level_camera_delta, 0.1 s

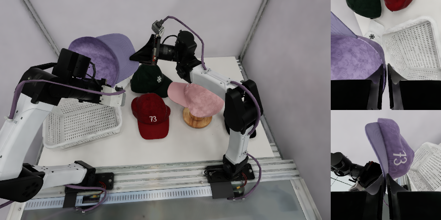R -118 451 531, -99 -17 4, -12 84 53, 5. L -243 514 420, 28 79 54, -16 59 -79, 5. Camera 841, 0 84 55, 100 0 0

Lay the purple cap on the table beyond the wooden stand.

R493505499497501499495 L500500500500500500495
